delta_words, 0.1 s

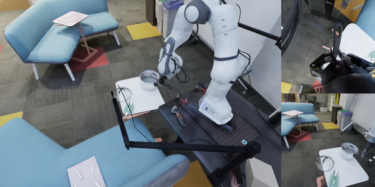R 174 955 962, -1 100 -1, -68 -1 -73, 24. Camera 1057, 0 75 67, 100 0 0

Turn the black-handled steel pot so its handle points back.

R left 16 up 2 near 14 tipaway 1 cw 9 close 24
